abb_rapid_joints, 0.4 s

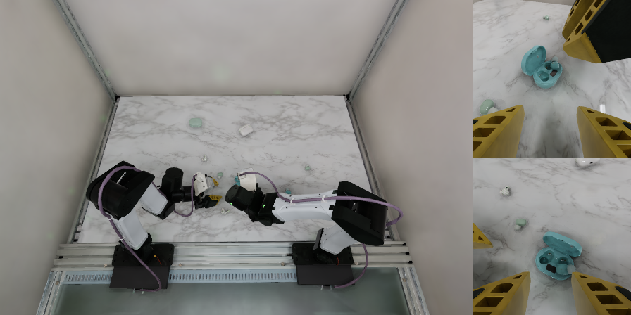R joints 68 86 38 -6 36 43, 222 -35 78, 72 21 -66, 23 -97 -5, 41. L joints -26 101 13 58 44 21, 221 56 50, 24 -91 -35, -97 -26 2, 51. Camera -167 -6 951, 51 -1 -86, -1 -100 1
T_ROB_R: MoveAbsJ [68.3,86.2,38.1,-6.4,35.7,42.7], vmax, fine, tool0;
T_ROB_R: g_MoveTo 40.6;
T_ROB_L: MoveAbsJ [-26.0,100.7,13.0,57.9,44.2,21.5], vmax, fine, tool0;
T_ROB_L: g_MoveTo 50.7;

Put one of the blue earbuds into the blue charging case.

T_ROB_R: MoveAbsJ [68.7,87.1,40.3,-13.5,38.0,47.4], vmax, fine, tool0;
T_ROB_R: g_MoveTo 41.7;
T_ROB_L: g_MoveTo 51.5;
